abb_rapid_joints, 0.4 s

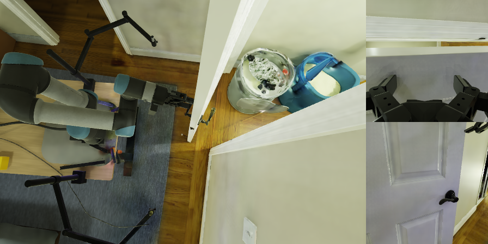R joints -181 -96 118 -186 -98 92, 583 86 484, 95 -16 -26, -26 4 -96, 85. Camera 564 -143 1323, -1 18 -98, 100 5 0
MoveAbsJ [-181.5,-96.2,117.8,-186.1,-97.7,92.1], vmax, fine, tool0;
g_MoveTo 84.9;

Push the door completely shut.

MoveAbsJ [-183.6,-92.2,116.0,-190.9,-95.0,91.1], vmax, fine, tool0;
g_MoveTo 85.0;
